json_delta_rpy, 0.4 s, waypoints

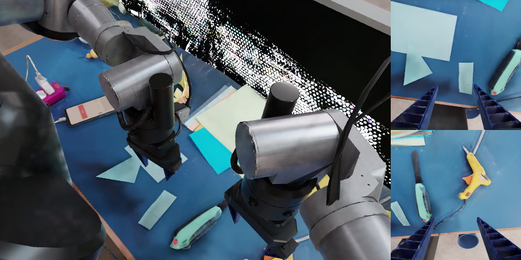R 270 -263 148, 1 0 -100, -7 -100 0, 74. L 244 -11 101, 1 0 -100, 20 -98 1, 63. Camera 67 -325 720, 41 43 -80, 72 -69 0

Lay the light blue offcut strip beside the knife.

{"done": true}
